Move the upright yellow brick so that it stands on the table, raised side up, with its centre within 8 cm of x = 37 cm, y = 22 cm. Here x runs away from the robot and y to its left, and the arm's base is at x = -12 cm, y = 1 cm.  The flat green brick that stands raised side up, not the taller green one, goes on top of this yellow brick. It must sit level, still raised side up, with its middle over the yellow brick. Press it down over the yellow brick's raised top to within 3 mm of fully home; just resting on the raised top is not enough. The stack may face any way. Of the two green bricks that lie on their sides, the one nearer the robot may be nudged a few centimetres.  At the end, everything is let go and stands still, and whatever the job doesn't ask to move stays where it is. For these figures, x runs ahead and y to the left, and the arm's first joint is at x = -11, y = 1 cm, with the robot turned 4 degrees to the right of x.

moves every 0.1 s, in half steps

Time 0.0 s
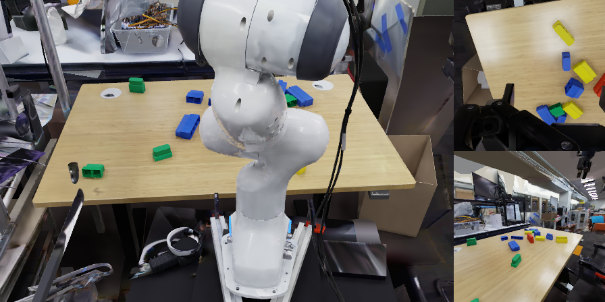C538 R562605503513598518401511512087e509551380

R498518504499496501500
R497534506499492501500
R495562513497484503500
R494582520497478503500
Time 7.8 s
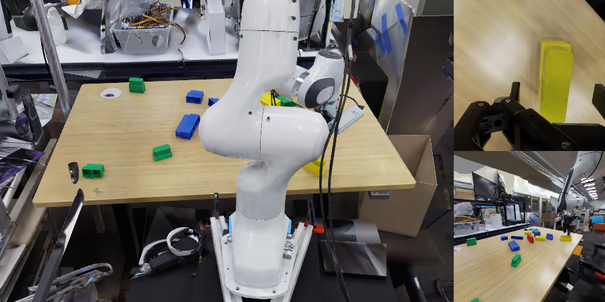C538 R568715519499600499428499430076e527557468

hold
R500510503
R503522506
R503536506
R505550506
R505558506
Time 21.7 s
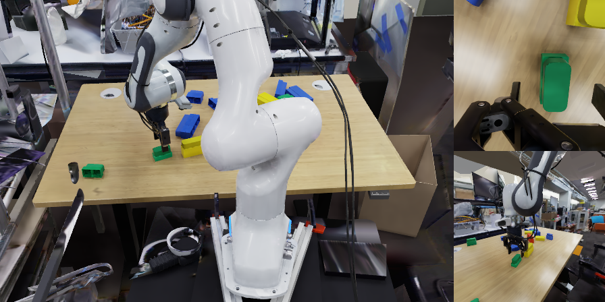C538 R440719537501600499544499410076e485568474

R503494500
R503494497
R503496497
R502496496
R502496496
R502496496
R502496496
R502496496
R500508497
R500520497
R500534497
R499546499
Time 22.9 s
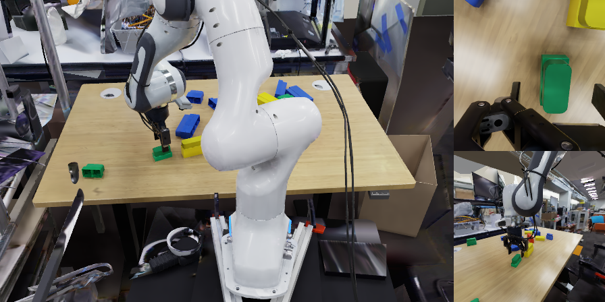C538 R440720537501600499544499410076e485569474

R497556500
R497562503
R495554507
R494546511
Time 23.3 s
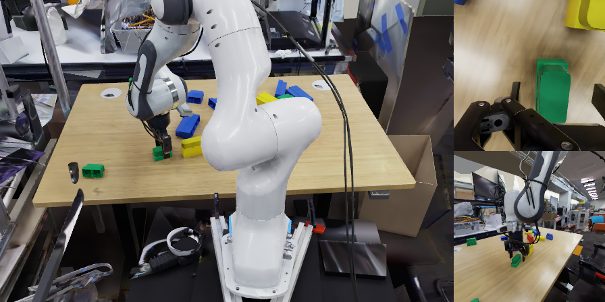C538 R441726535501600499544498410076e484572477

R492534512
R492526512
R492518512501500501460
R494516511501500501460
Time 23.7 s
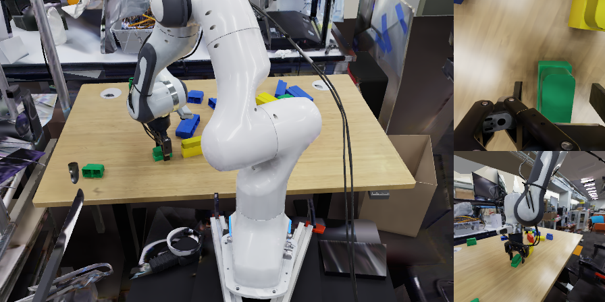C538 R441728536501600499544498410066e483574478

R494514511501500501460
R495516510501500501460
R494514508501500501460
R497512506501498501460
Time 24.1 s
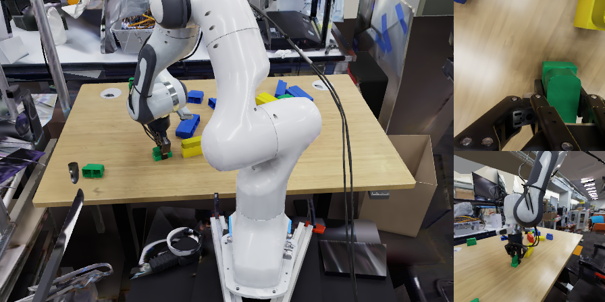C538 R440729537500600499544499410031e483575478

R498508504500498500469
R499508501500498500469
R500508500500500500469
R500508500
R500508500
R500508500
R500508500
R503490497
R503474494
R505436493
R507398493
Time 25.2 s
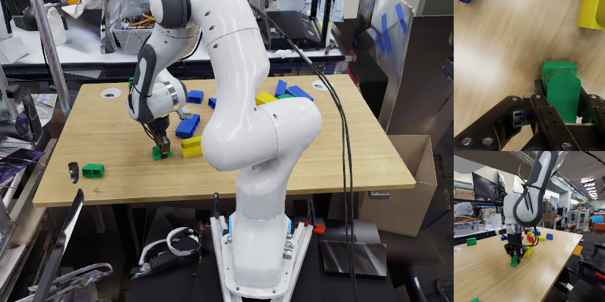C538 R440728538500600500544500410031e484574478

R530366497
R557348491496504498490
R587372485494506500490
R606406482494508500490
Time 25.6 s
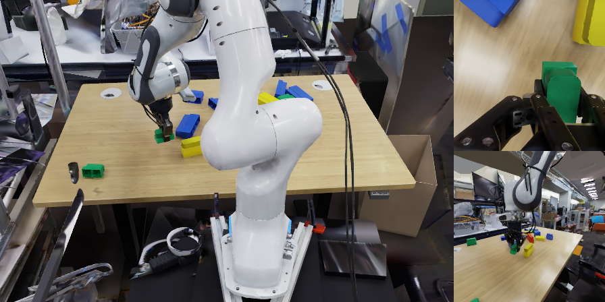C538 R445713543500600503541502409031e489565473

R609440476493506501490
R599466472492506500490
R582476474493504501490
R566480474494504503490
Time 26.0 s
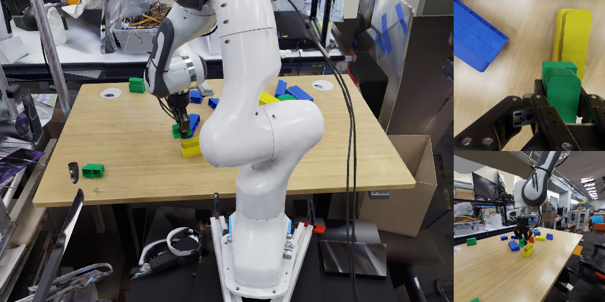C538 R459710543502600501537500407031e495561471

R551478475494502503490
R535484479
R522490480
R514494479
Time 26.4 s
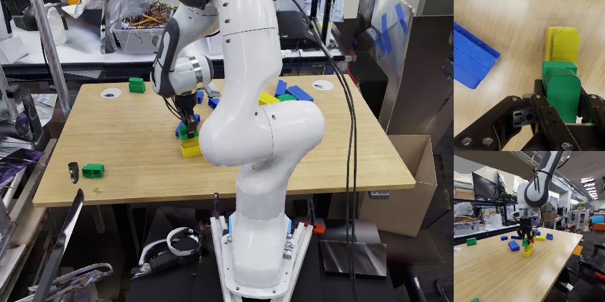C538 R464712543502600500536499407031e497561472

R509492481
R509496483
R506500486
R508498488
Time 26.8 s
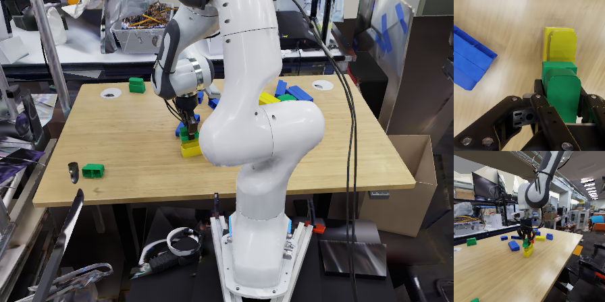C538 R465713542502600500536499407031e497561472

R505502487
R506504489
R506500489
R505496490
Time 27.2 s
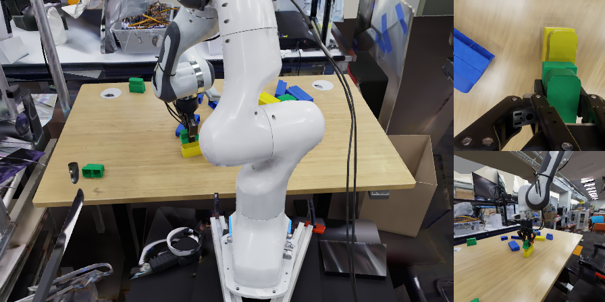C538 R465715542502600499536499407031e497562473

R506492492
R505488493
R505486493
R505486493
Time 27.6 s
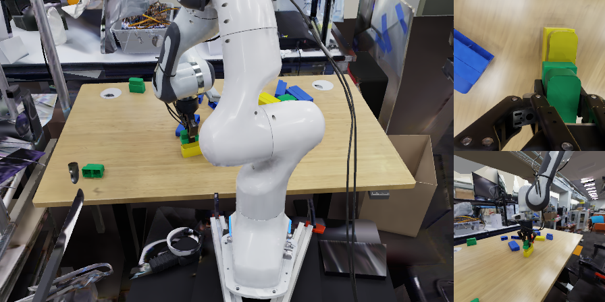C538 R465715542502600499536499407031e497563473

R505486493
R503486492
R502488490
R499488490
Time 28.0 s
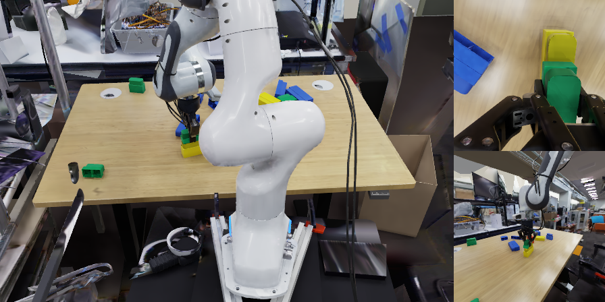C538 R466714542501600499537499407031e497562473

R498492491
R497494494
hold
hold
